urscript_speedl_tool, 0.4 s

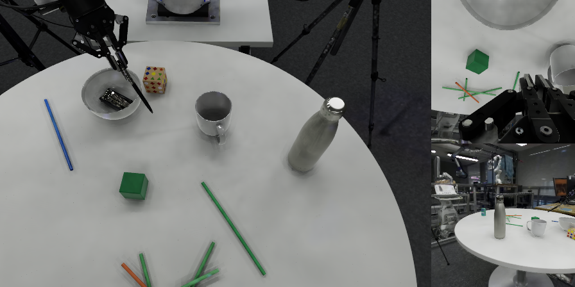R -205 485 450, 35 82 -45, 79 0 61, 11. Camera 688, 1 88 47, 100 -1 0

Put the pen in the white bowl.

speedl(in_tool([0.103, -0.036, -0.045, -0.02, -0.20, -0.02]), a=5)
rq_move(255)
